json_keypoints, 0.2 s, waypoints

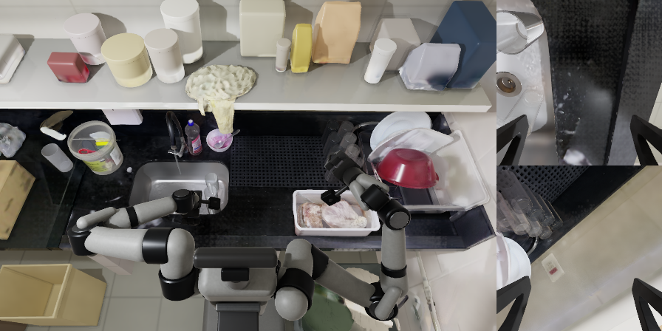R 331 -313 422, 80 10 -59, 33 75 57, 89. L 298 191 97, -3 1 -100, -100 -2 3, 89. Camera -172 -30 1235, 52 1 -85, 1 -100 0
{"right": {"points": [235.2, -325.3, 493.1, 313.1, -354.1, 390.7, 349.0, -271.9, 453.3]}, "left": {"points": [301.8, 189.9, 217.1, 243.9, 189.7, 98.8, 352.5, 192.3, 95.6]}}

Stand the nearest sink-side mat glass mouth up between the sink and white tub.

{"right": {"points": [259.4, -358.6, 497.7, 337.7, -381.5, 394.0, 374.5, -304.7, 462.6]}}
